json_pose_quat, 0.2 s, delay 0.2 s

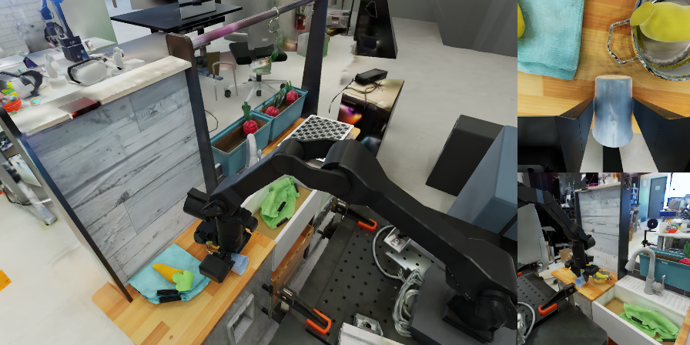R 460 87 29, 5 0 -100, 18 -98 1, 42. Camera 164 368 676, 45 -61 -65, -80 -59 0
{"arm": {"position": [0.460, 0.087, 0.029], "rotation": [0.001, 0.996, 0.090, 0.024], "gripper": 0.042}}

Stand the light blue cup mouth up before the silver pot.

{"arm": {"position": [0.459, 0.087, 0.025], "rotation": [0.000, 0.996, 0.090, 0.028], "gripper": 0.056}}
